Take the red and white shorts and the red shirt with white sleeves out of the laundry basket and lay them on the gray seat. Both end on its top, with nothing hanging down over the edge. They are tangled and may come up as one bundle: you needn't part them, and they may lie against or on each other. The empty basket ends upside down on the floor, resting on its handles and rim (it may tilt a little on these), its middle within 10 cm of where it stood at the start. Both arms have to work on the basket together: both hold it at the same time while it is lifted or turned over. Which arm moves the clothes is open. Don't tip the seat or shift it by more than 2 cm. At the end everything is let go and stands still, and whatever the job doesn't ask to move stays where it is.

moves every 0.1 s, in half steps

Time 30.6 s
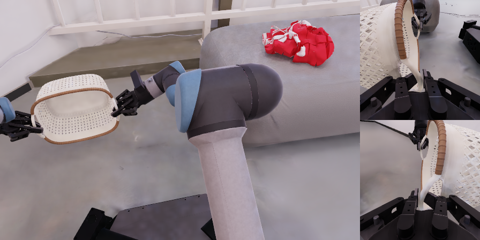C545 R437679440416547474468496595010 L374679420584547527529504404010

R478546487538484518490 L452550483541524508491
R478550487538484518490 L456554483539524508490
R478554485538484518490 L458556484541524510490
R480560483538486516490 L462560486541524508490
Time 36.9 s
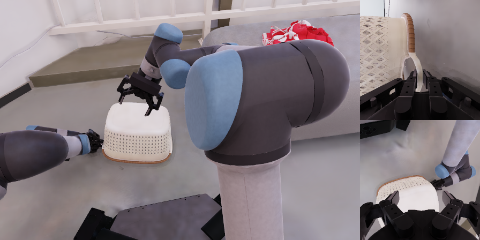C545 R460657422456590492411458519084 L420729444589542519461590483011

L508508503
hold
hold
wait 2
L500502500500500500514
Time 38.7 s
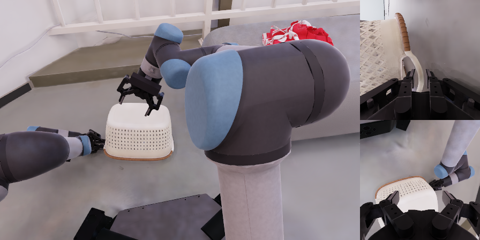C545 R460657422456590492411458520084 L420730444589542519461590483021

L453474491
L441466489
L437440489500500502521
L441420491500500502521
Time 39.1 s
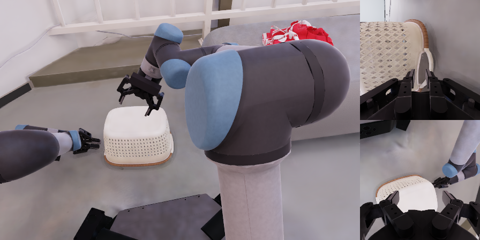C545 R460657422456590492411458520084 L411723441589542518461590483028

L450402495500500500540
L456402494502500500533
L464410495502500500540
L469420493502498502534
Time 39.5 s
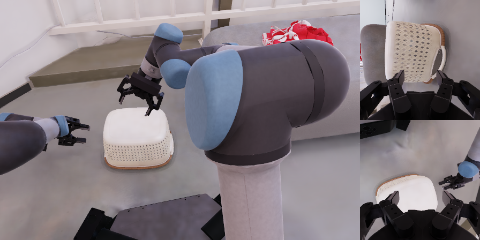C545 R460657422456590492411458520084 L404708441589542518461590484068

L481452495500498500523
L488474496500500500511
L494492499
L494494499
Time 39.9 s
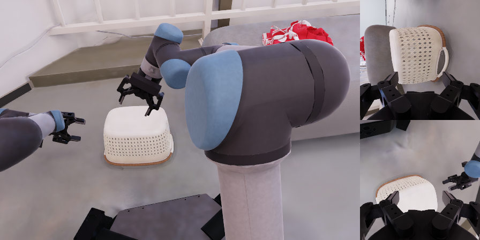C545 R460657422456590492411458520084 L402703440589542518461590484085

L494498497
L494498497
L496498497
hold
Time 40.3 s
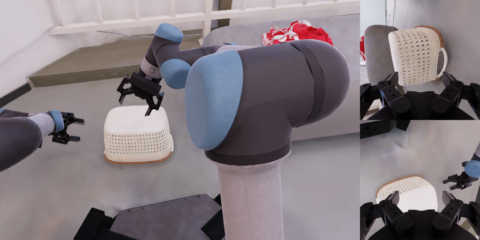C545 R460657422456590492411458520084 L402704440589542518461590483085

hold
hold
hold
hold
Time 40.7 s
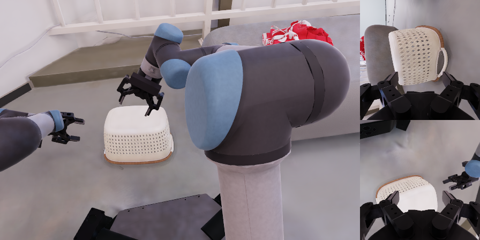C545 R460657422456590492411458520084 L402703440589542518461590483085

hold
hold
hold
hold
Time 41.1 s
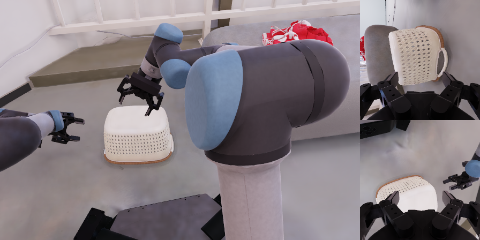C545 R460657422456590492411458520084 L402703440589542518461590484085

hold
hold
hold
hold
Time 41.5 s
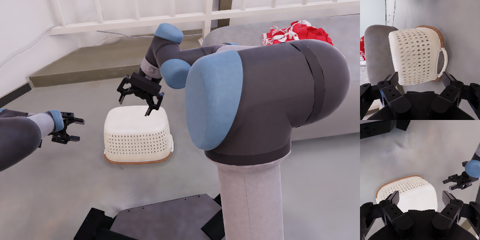C545 R460657422456590492411458520084 L402703440589542518461590483085

done
